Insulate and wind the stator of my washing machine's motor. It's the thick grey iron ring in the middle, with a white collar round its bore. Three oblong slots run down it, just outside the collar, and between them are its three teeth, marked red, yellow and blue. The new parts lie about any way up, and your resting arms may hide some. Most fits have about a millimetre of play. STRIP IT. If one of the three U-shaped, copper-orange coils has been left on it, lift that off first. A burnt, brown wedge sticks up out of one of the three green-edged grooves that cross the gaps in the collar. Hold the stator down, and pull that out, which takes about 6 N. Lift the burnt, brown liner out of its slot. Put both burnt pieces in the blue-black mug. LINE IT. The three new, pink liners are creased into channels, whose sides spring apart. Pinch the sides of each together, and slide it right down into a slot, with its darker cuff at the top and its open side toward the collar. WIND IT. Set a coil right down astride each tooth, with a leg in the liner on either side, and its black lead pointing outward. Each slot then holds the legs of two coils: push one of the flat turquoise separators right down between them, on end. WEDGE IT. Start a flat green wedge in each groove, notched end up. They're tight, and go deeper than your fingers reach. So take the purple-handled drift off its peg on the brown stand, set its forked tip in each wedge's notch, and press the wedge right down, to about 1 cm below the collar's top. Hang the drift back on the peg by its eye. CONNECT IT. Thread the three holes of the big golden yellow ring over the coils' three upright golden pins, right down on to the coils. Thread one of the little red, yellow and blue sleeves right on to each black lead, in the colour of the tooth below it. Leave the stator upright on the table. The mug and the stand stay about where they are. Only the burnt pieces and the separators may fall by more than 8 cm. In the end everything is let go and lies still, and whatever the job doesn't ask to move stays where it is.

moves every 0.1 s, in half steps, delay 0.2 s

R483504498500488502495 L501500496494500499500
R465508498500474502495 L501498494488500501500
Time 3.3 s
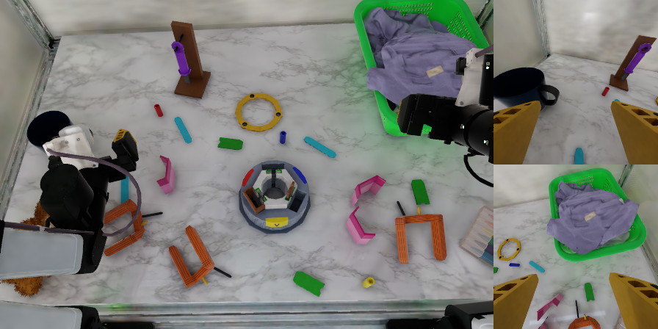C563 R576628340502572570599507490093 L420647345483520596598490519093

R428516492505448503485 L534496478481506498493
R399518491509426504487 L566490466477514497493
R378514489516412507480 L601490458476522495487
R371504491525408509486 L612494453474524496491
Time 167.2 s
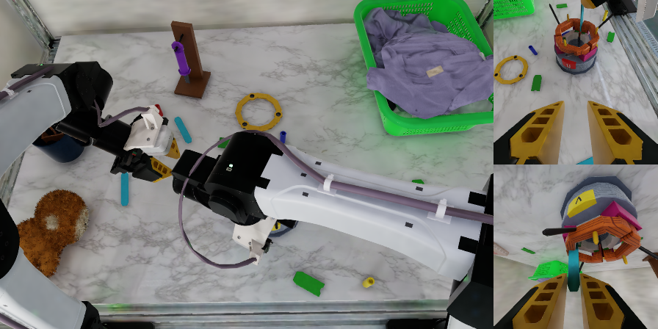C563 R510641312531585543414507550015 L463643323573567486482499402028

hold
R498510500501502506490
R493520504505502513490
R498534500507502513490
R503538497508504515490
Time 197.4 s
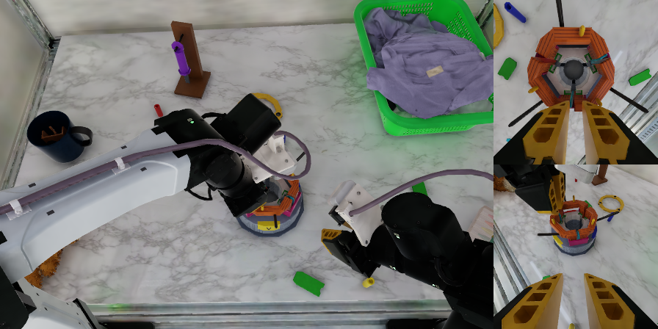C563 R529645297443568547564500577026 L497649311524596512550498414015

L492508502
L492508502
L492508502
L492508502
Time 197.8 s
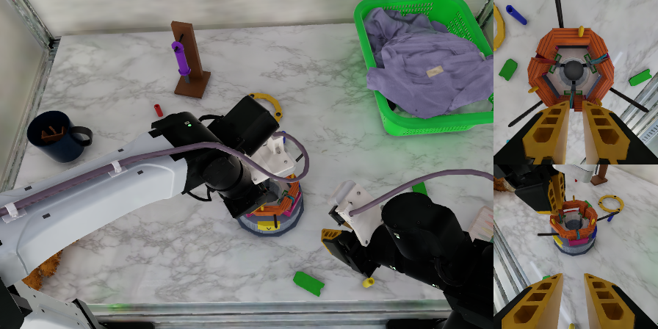C563 R529645297443568547564500577026 L497649311525596513550499413015

L492508502
L492508502
L492508502
L492508502
L492508502
L492508502
L492508502
L492506502
L492508502
L492508502
L487494497497498505500
L484480491496498507500
L484452491497500505500
L486426493499500502500
L454436507496482501500
L420458517493464504500
L380490522487446507505
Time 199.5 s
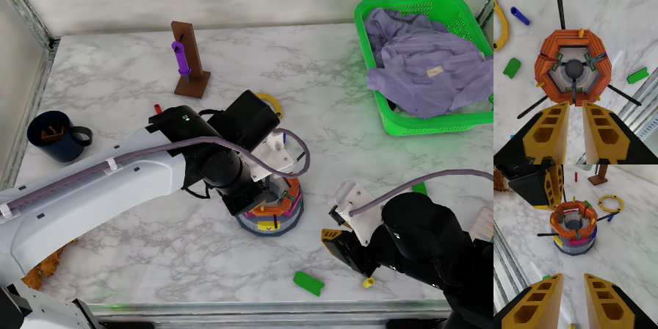C563 R529645297443568547564500577026 L497644312525596514551499414015

L361512520484438510505
L355526513480432511505
L360526516480430511500
L364524517481428508505
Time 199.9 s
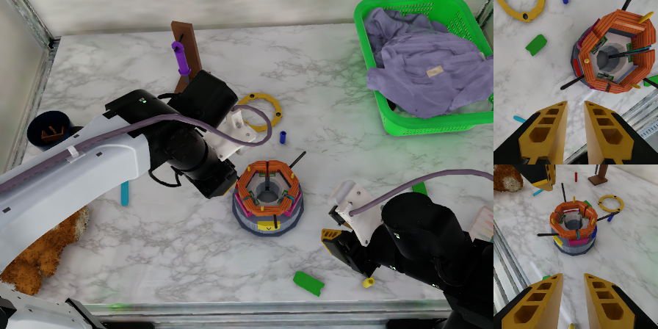C563 R529645297443568547564500577026 L477647319517597515573498432020

L366522517481428506500
L366526515481426506505
L368530516479426507500
L370538516477428505500
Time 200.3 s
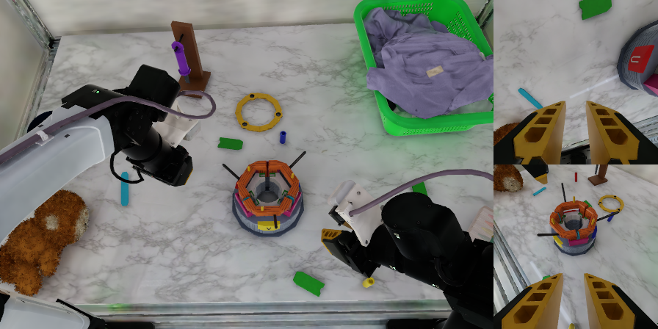C563 R529645297443568547564500577026 L455652326508599514593497464026

L372546515474430504500
L392546519480440503505
L409544525486450501505
L452536522492468502500
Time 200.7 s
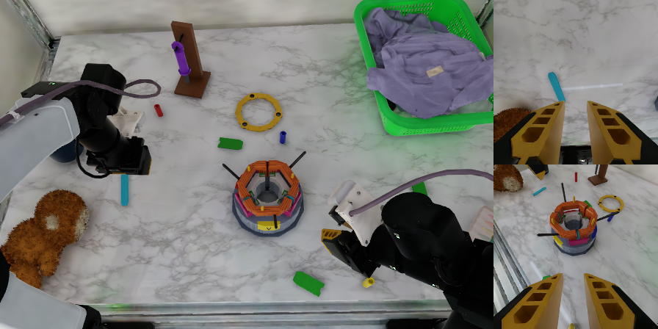C563 R529645297443568547564500577026 L433661329502600504600498501029

L479532515496482501500
L498514511500490500500
L501506504500492498500
L503504497496494499500
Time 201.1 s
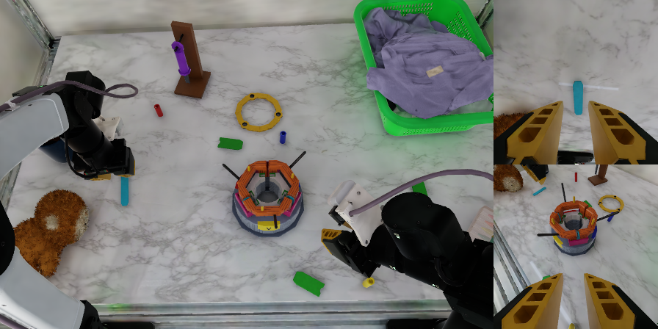C563 R529645297443568547564500577026 L426667332500600502599499512032

L504502493494494499500
L504502491494494499500
L504502491494496499500
L503502493494496499500
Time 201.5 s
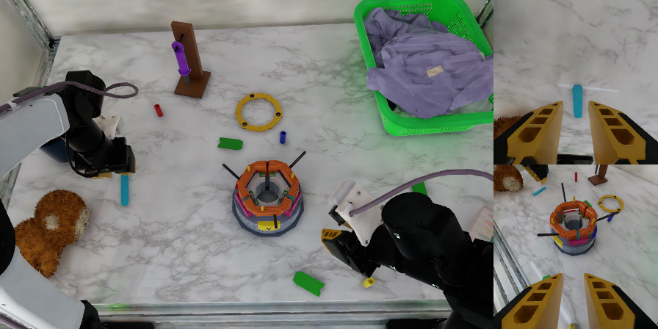C563 R529645297443568547564500577026 L426667333500600503599499513032

L503500493
L501498494
L501494496
L501492496
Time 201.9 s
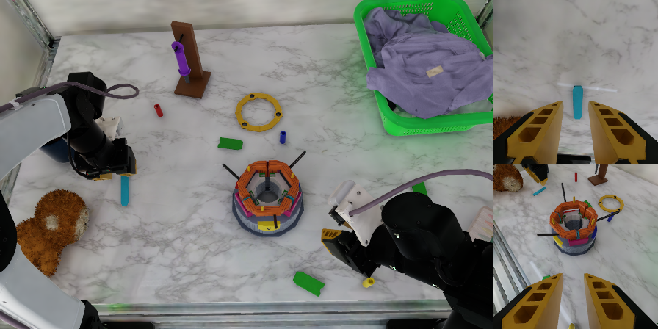C563 R529645297443568547564500577026 L426668332500600501599499515032

L501492498
L500494500
hold
hold
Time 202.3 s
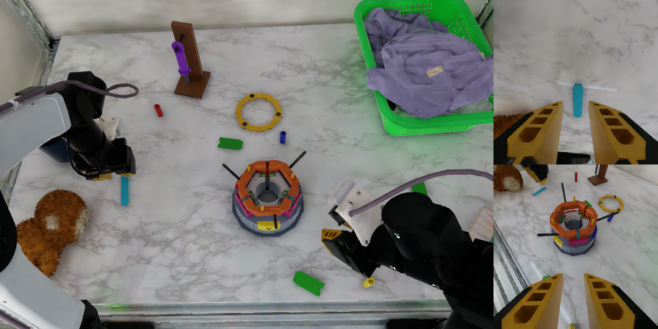C563 R529645297443568547564500577026 L426667332500600500599500516032

hold
hold
L505508505504500499500
L508518508506500499500
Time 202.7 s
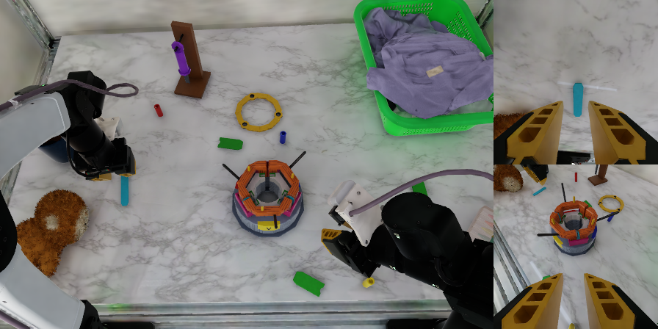C563 R529645297443568547564500577026 L426667332500600500599500516032

L507526504
L509536502504500499500
L508538498
L508534500
L507524503
L505518505
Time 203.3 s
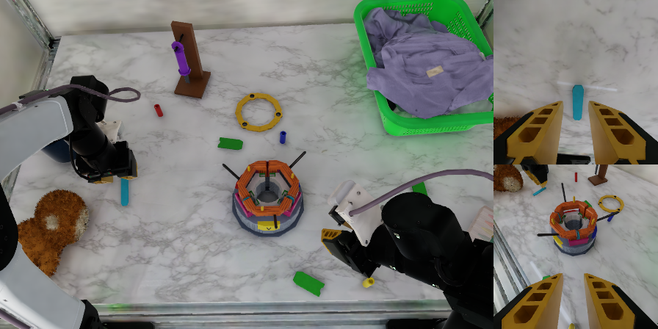C563 R529645297443568547564500577026 L426670331500600499599500516032

L505516505
L507516504
L507516503
L505512503
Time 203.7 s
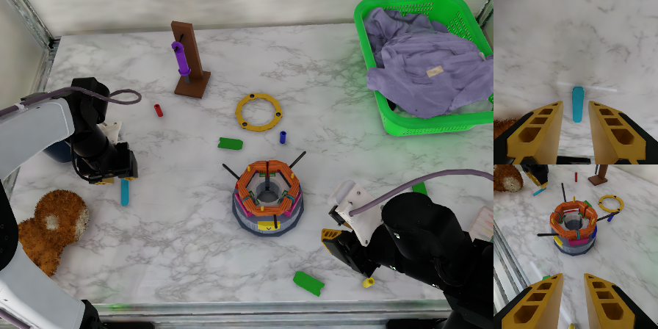C563 R529645297443568547564500577026 L426671331500600500599500516032

L503508503
L503504503
L502504501
L502504500
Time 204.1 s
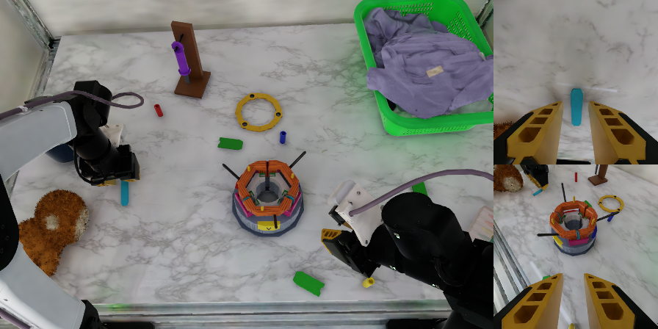C563 R529645297443568547564500577026 L427672331500600500599499516032

L502504500
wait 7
L500504500498500500468
L500504500498500500468
L502504500498502499486
L502504500498502499486
L502504500498502499486
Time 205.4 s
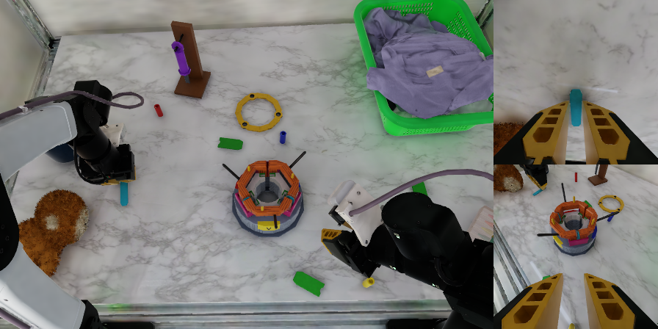C563 R529645297443568547564500577026 L427672331500600501599500516015

L502504500
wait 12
R490494509495508505500 L501490494
R480486519492518508500 L502476489494500499490
R457472543484540518500 L517456494498490490490
R439462564477560524500 L533434502499480480490
R424452577476574530500 L572422510498456457490
R419446583478584536500 L602414513496438437490
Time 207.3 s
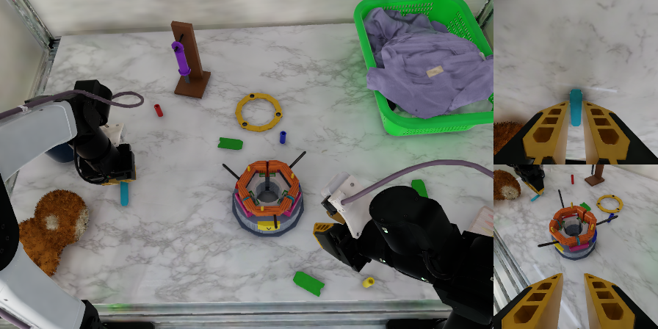C563 R524643300445569548570506571026 L427671331501600500598499518015

R419442583481588541500 L617414508488432429490
R421446582483590541500 L620412503483432426490
R422452580485586541500 L618408505476436425490
R421458576488582538500 L617406508472440424490
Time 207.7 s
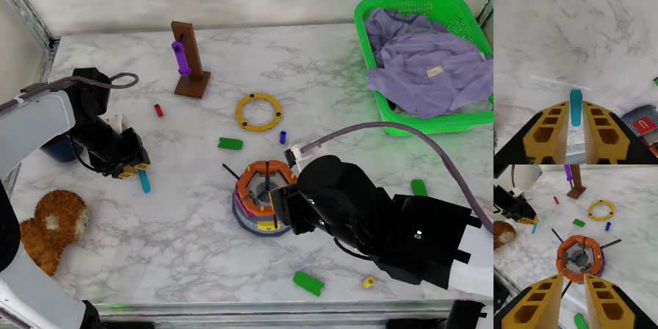C563 R506634313455567559589528536026 L442664335530595502584473546015

R430474570490568529495 L616402512466446426490
R437490566491556523495 L614402514462450425490
R471518552492540508500 L613408517456458426490
R497536540494526499500 L609414518452464427490
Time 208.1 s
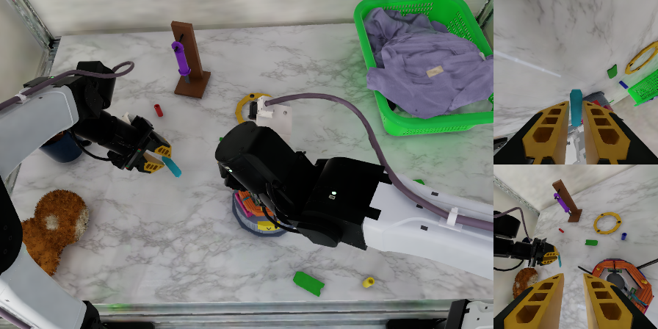C563 R489625324461561569588547508023 L455657336555583502560459569015

R520540522494516491500 L601422520454472435490
R522532513496512491500 L593424519458480442490
R521526510498510490500 L572432520471486453490
R521526510497508488500 L554440518479492464490
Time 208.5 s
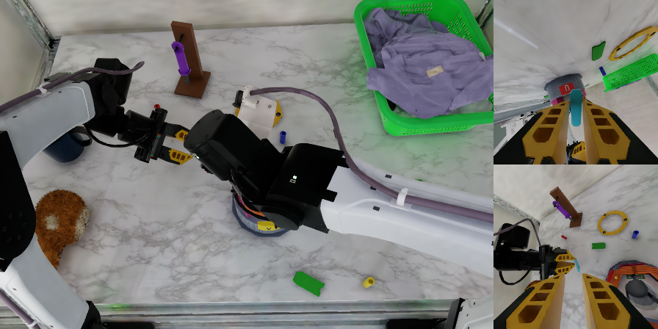C563 R484626328465560571585552498021 L472651338579561495532466588015

R521526510497508488500 L530448514490494476490
R521526510497508488500 L517452512498496482490
R518524508498506490500 L511456510501498487490
R515518505498504492500 L510458508504500489490
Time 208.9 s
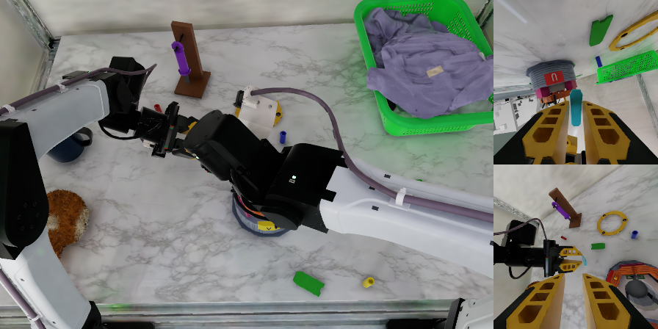C563 R485627328466561572586551497021 L477649339585552493525472593015

R511512502499502494500 L508460508504500489490
R506510499 L508460508504500489490
R503508497 L506466507504500491490
R501506498 L504476501
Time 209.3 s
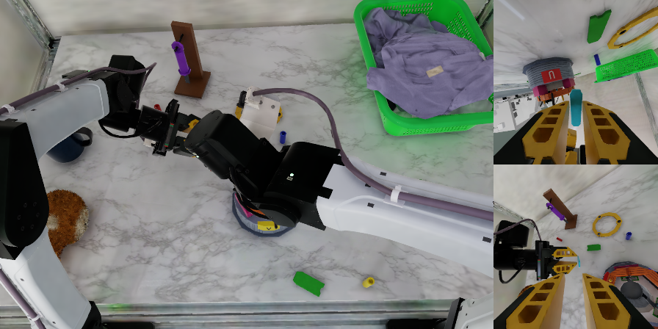C563 R486628329470562572587549495021 L478647340586550493524471593015

R501504498 L501484498
L500488498
L500490498
L500490498
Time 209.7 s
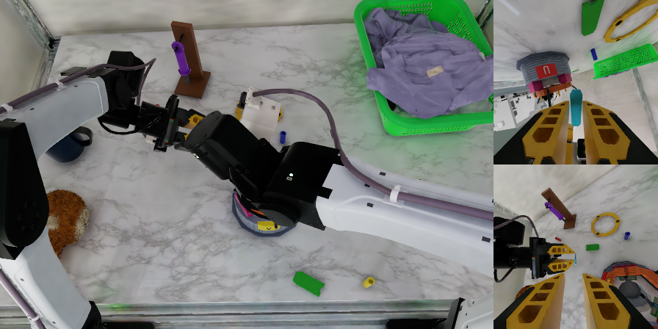C563 R487628329470562572587548495021 L479645341588548493523470592015

L498490499
L498490499
L499492496
L499496496
hold
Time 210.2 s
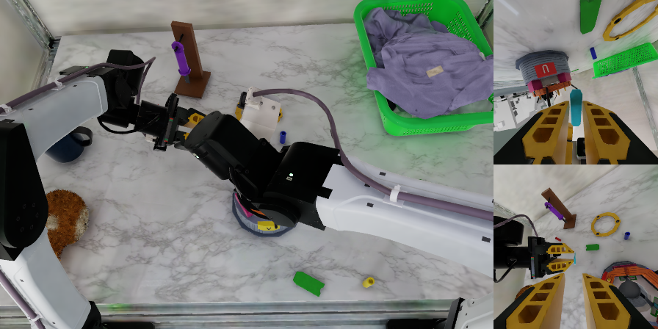C563 R487628329470562572587548495021 L479644341588547494523469592015

L499504496
L500506498
L500506498
L500506498
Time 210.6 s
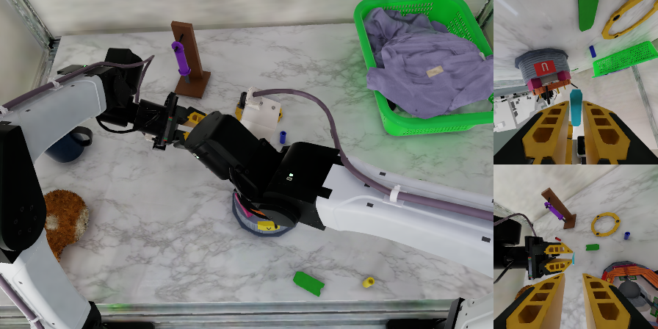C563 R487629329470562572588548495021 L479643340588547494523469592015

L500506498
L498506499
L500504498
L500504498
R493502512 L498504499
R487506524502500501500 L498504499
R481514533 L500504498
R477516540 L500504500
R475508541503498505500 L498504500
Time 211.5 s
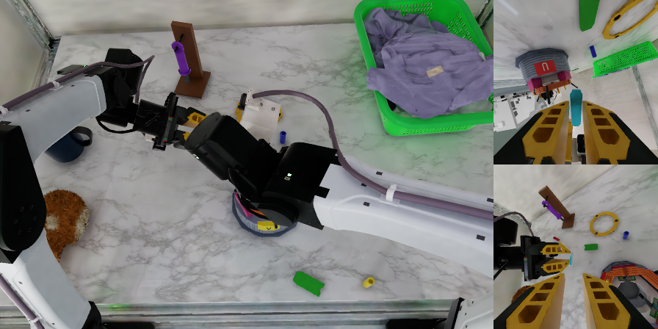C563 R487632330472564572588546493021 L479643340588547494523469592015

R474498537506496507500 L500504500
R474488531506496509500
R476484528506496509500 L503498497
R478482528506496509500 L505496497
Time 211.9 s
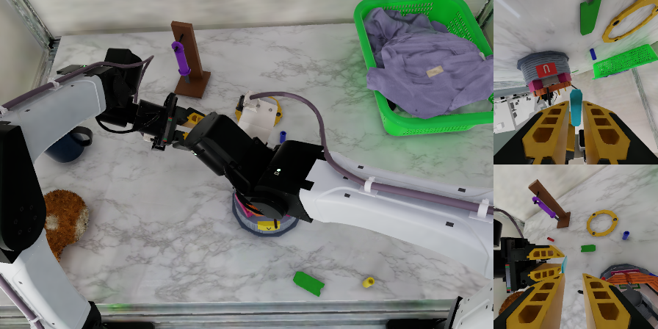C563 R487636333474565571589545492021 L478644341587550495523470592015

R479482525506498509500 L505496497
R479482525506498509500 L505496497
R479482525506498509500 L505496497
R479482523506498509500 L507496494
R482482521504498509500 L508496492497504497490
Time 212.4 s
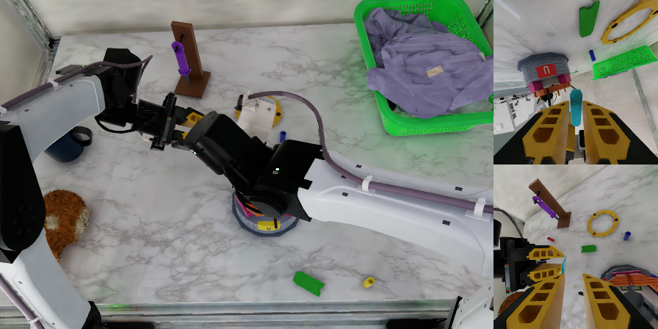C563 R486636334474565571589544493021 L477644342587550496522469592015

R484482518504500509500 L510496489495504497490
R484482518504500509500 L510496489495504497490
R486482518504500509500 L512496489495504497490
R485482516504500509500 L511496487495504497490
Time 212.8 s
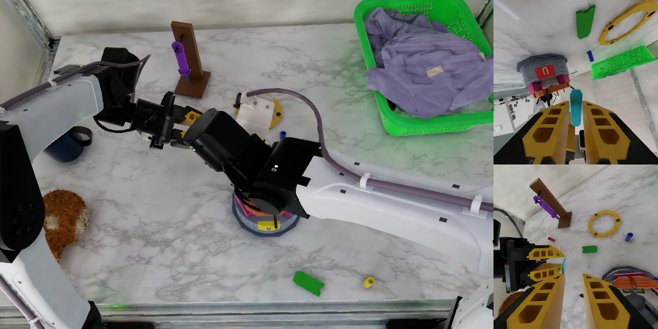C563 R486636334473565571589544493021 L477644342587550497522468592015

R485484516504500509500 L511496487495504497490
R485482516506500509500 L511498487495504495490
R485482516506500509500 L511496487495504495490
R486482518504500509500 L511496487495504497490
R485482516504500509500 L511496487495504497490
R485482516506500509500 L511498487495504497490
R485482516506500509500 L511496487495504495490
R485482516506500509500 L511496487495504497490
R484486518507500511500 L511496487495504497490
R480488521507498511500 L511498487495504497490
R477490524507498513500 L511496487495504497490
R475492526508496515500 L511496487495504495490
R475490524508498515500 L513496485495504495490
R478490521508498515500 L515496484495506495490
R480490519507498513500 L516496480493506496490
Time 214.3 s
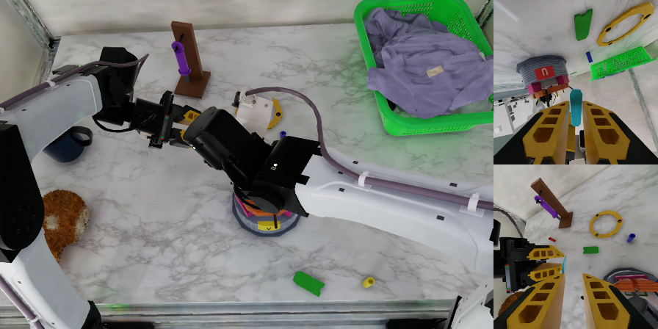C563 R485636335472564571589545495021 L476644343587550498521467592015

R480490519507498513500 L516496480493506496490
R482492519507500513500 L518496479493506496490
R481490517507500513500 L518496479493506496490
R481492517507500513500 L518496479493506496490
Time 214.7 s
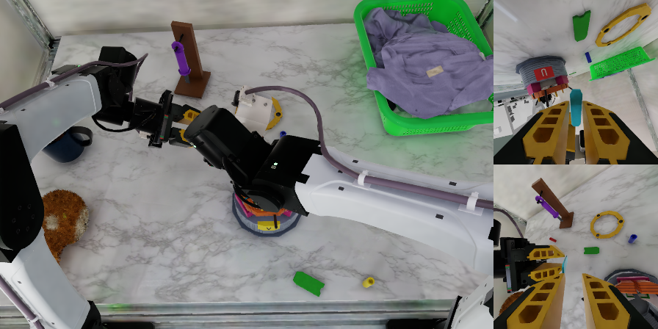C563 R485636335471564571589545495021 L476644343587550498521467592015

R482492519507500513500 L518496479493506496490
R481492517507500513500 L518496479493506496490
R481492517507500513500 L518496479493506496490
R481490517507500513500 L518496479493508496490
R481490517507500513500 L518498479493508496490
R481492517505500513500 L518496479493508496490
R478492521507498513500 L518496479493508496490
R477492526509496512500 L518496479493508496490
R477492526509496512500 L518496479493508496490
R479492523507498513500 L517496477493508496490
R481490523507500513500 L519496477493508496490
R481490523508500515500 L521496477493508496490
R481490523508500515500 L521496477492508494490
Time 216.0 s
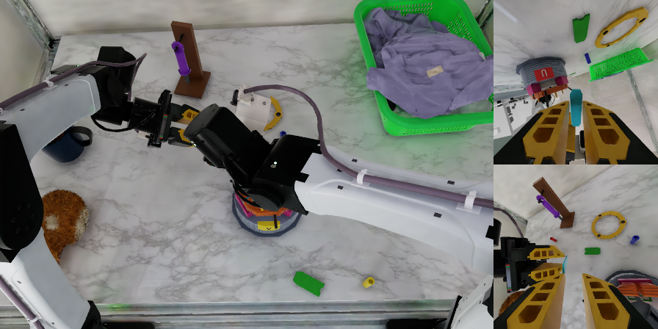C563 R484636336471564571589545496021 L475644343586550499520467592015

R480490521508500515500 L521494477492508494490
R480490521507500513500 L521494475492508494490
R482490521507500513500 L521494475492508494490
R482490521507500513500 L521496475492508494490
R482490521507500513500 L521496475492508494490
R480490521507500513500 L521494475492508494490
R480490521507500513500 L521494475492508494490
R482490521507500513500 L521494475492508494490
R482490521507500513479 L521496475490508494490
R482490521507500513479 L521494475490508494490
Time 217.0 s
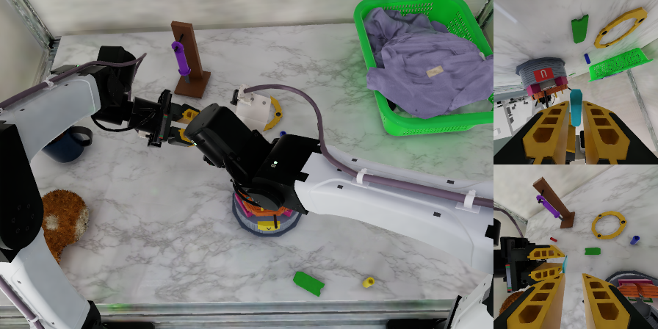C563 R484636336470564571589545496021 L475644344586551499520467592015

R492496520506502509494 L521494475492508494490
R498500519505504505500 L521494475490508494490
R498500519505504505500 L521494475490508494490
R498500519505504505500 L521494475492508494490
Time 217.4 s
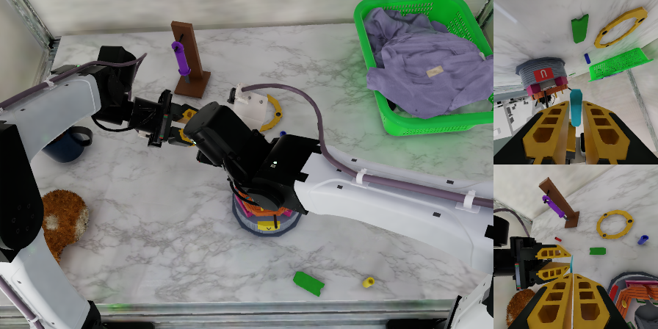C563 R482635336467562571587549498000 L475644344586551499520467592015

R498500519505504505500 L521494475490508494490
R498500519505504505500 L521494475490508494490
R498500519505504505500 L521494475490508494490
R498500519505504505500 L521494475490508494490
R498500519505504505500 L521496475490508494490
R498500519505504505500 L521494475490508494490
R498500519505504505500 L521494475490508494490
R498500519505504505500 L521496475490508494490
R498500519505504505500 L521494475490508494490
R498500519505504505500 L521494475492508494490
R498500519505504505500 L521494475490508494490
R498500519505504505500 L521494475490508494490
R498500519505504505500 L521496475490508494490
R498500519505504505521 L521494475492508494490
R498500519505504505521 L521494475490508494490
R496498519506504507515 L521494475490508494490
R491496514506502507500 L523496474492508494490
R498496499 L498506499
R497494488 L480512513504494507490
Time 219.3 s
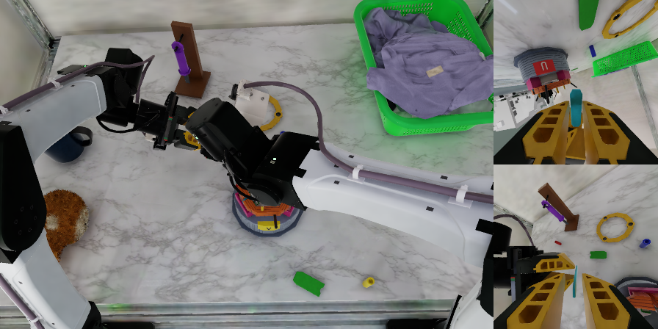C563 R482636340468560573586550497021 L481642338589545491525470592015

R516486470499502494500 L481514515504494507490
R536480451493508489500 L482514512504496507490
R538462436494506491500 L484512512504496507490
R539440427495504495500 L490512509504498507490
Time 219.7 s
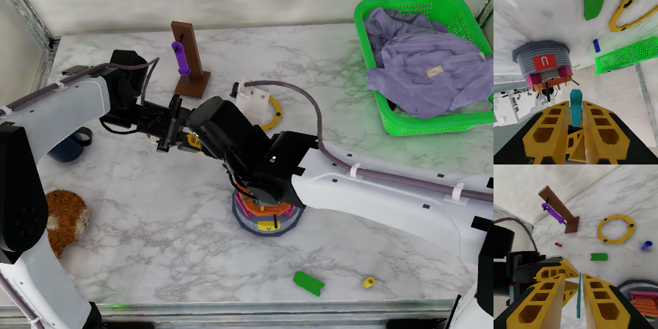C563 R482636339468560573587550497021 L480642339589544492523470592015

R534444445 L494510508502498508490
R533466466497506497500 L497506505
R530488481497506495500 L499504504
R527496483496506493500
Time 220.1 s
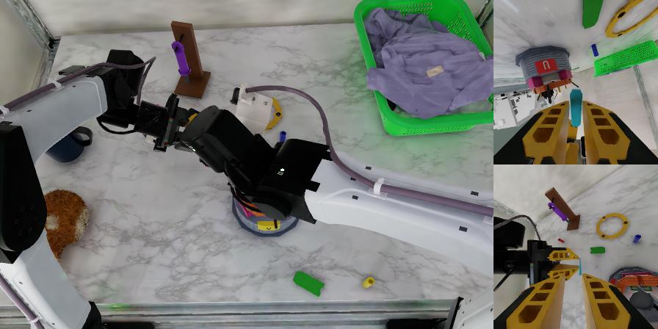C563 R484629332468560573586551497021 L479643339588547493524470592015

R525496484497504495500
R523496484497504495500
R521494483497502495500 L503498503
R515492486 L503498503
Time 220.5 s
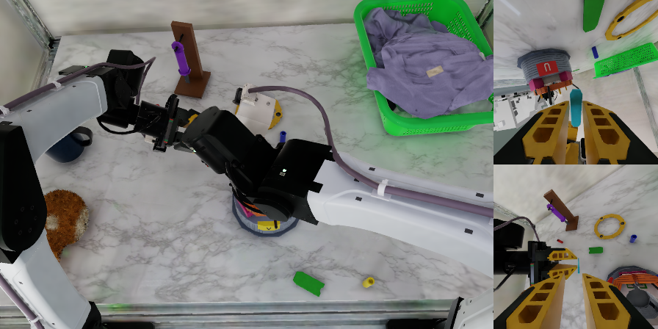C563 R485629332469561573587549496021 L479644340587548493524470592015

R510498491 L503498503
R505502497 L503498503
R502506500
hold
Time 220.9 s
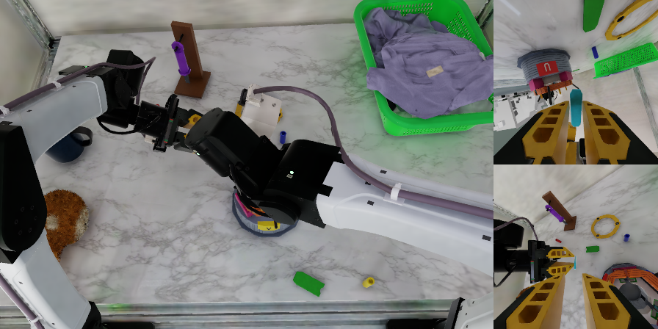C563 R487628330471562573587548494021 L479644340587548493524470592015

hold
hold
hold
hold
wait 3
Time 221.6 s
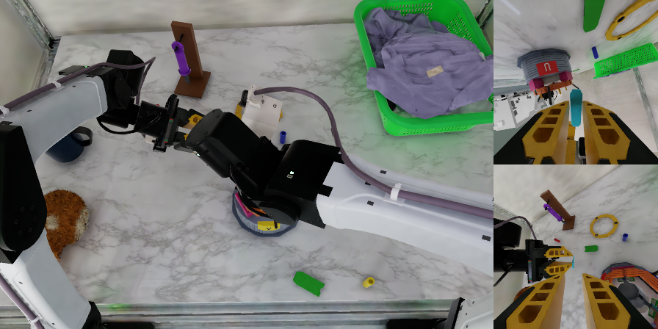C563 R487628330471562573588548494021 L479644340587548493524470593015

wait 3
R490508509499500502500
R486516518497500505500
R480524527
R473532535
R476540538496500501500
R478538538
R478520528
R478508520
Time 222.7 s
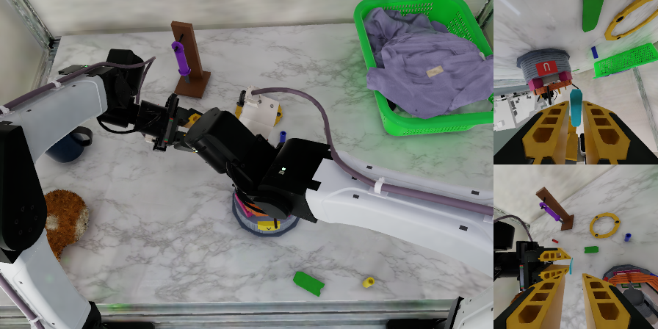C563 R487633333473563573588547492021 L479644340587548493523470593015

R479502515
R480502513
R482504512
R482504512
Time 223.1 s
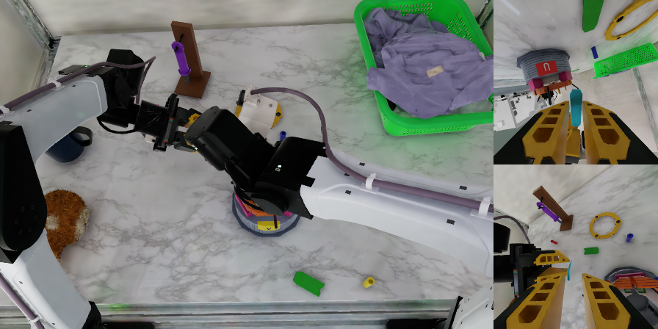C563 R486634334473563573587548492021 L479644340587548493523470593015

R484502510
R488496509
R491492504
R497494503
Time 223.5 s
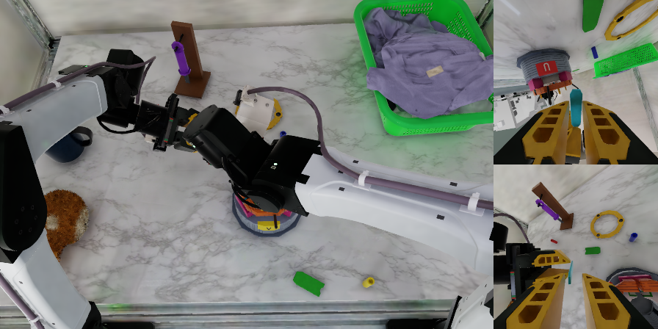C563 R485635335471564572587548492021 L479644340587548493523470593015

hold
hold
hold
hold
